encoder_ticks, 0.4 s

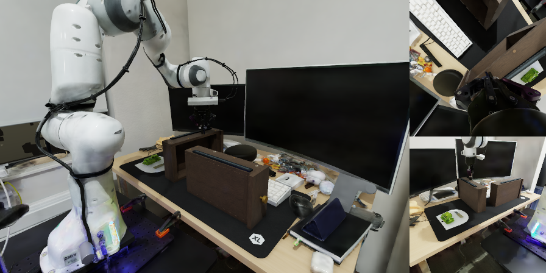R joints 13 9 -4 -119 -1 128 -32, 565 92 210, -1 -1 -100, -65 76 0, 6. Camera -164 -589 488, 70 65 -29, 67 -74 -3
2200,2150,2004,698,2037,3499,1688,6

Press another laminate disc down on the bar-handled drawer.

2200,2147,2004,691,2037,3511,1687,0
